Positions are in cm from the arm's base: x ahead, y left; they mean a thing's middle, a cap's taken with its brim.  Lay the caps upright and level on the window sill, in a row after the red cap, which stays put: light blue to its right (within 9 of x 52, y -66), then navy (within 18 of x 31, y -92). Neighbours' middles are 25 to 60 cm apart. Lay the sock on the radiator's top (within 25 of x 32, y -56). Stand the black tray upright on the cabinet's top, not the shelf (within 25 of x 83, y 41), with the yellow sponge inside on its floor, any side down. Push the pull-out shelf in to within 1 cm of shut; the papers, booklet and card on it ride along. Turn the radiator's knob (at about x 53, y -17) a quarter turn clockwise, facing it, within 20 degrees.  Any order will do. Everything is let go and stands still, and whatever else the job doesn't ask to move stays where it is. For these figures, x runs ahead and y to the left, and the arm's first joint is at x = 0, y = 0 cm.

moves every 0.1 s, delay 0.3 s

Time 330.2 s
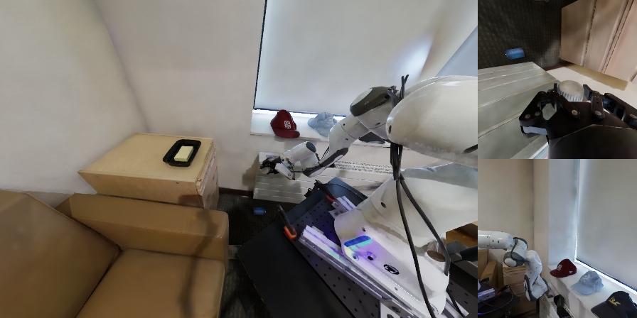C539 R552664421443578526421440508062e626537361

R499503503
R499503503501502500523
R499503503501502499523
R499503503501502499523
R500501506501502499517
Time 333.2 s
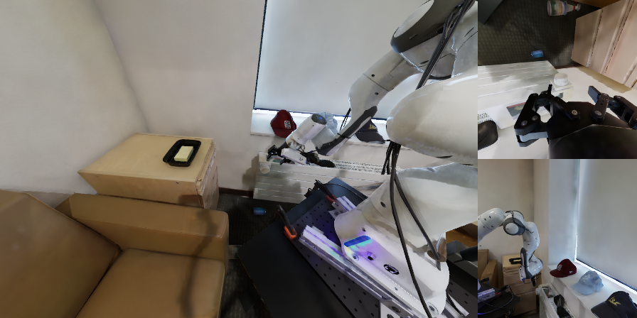C539 R560634410466591524408463510085e626489358

R500498504
R500500502
R500501501
hold
hold
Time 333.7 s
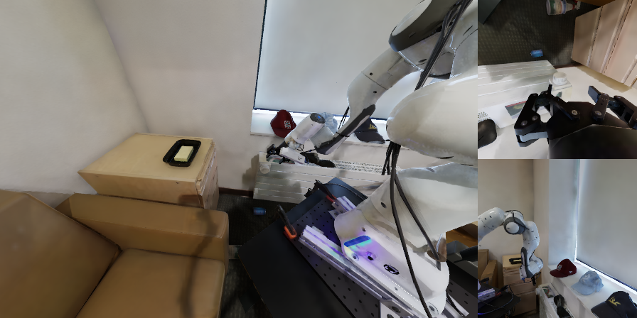C539 R559633411467591525407464510085e624488359

R498501499
R498501499
R498501499
hold
hold
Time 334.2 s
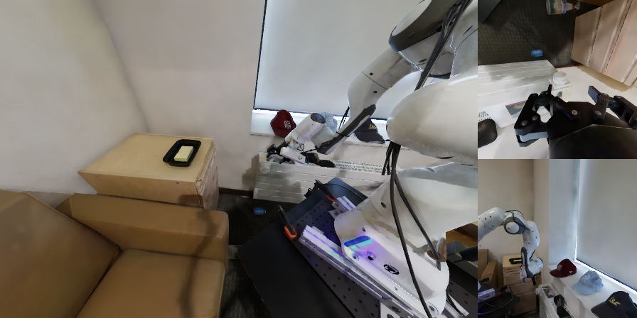C539 R559632411466591524408463510085e624488359

hold
hold
hold
hold
hold
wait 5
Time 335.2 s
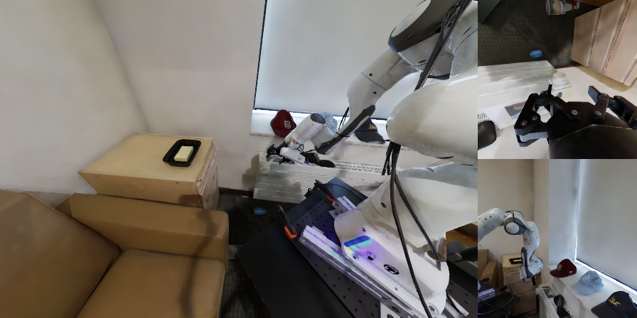C539 R559633411466591524408463511085e624489359

done
